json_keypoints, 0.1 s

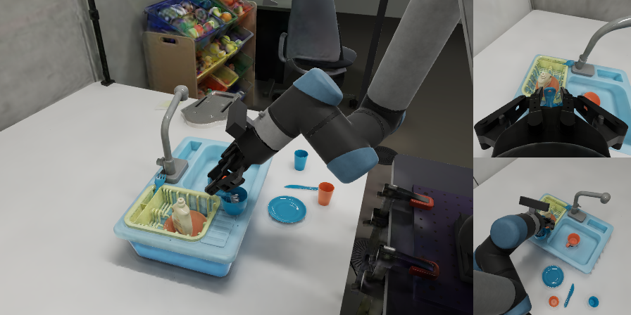R 540 50 181, 63 22 -75, 34 -94 0, 39. Camera 282 541 642, 31 -75 -59, -92 -39 0
{"arm": {"points": [464.3, 23.2, 271.0, 529.7, 77.7, 181.4, 549.6, 22.0, 181.6]}}

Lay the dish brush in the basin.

{"arm": {"points": [465.3, 27.2, 270.9, 537.0, 63.9, 181.4, 543.9, 45.1, 181.4]}}
